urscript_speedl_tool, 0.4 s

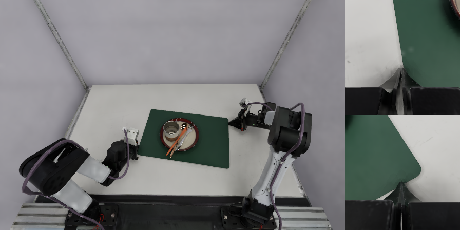R 296 777 556, -78 37 50, 59 19 79, 0. L -194 778 426, 28 40 87, 95 2 -31, 0. Camera 796, -2 78 62, 100 2 0

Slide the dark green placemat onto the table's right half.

speedl(in_tool([0.001, -0.002, -0.006, 0.00, 0.00, 0.00]), a=5) # right
rq_move(255) # right
speedl(in_tool([0.005, -0.017, 0.000, -0.03, -0.01, -0.01]), a=5) # left
rq_move(255) # left
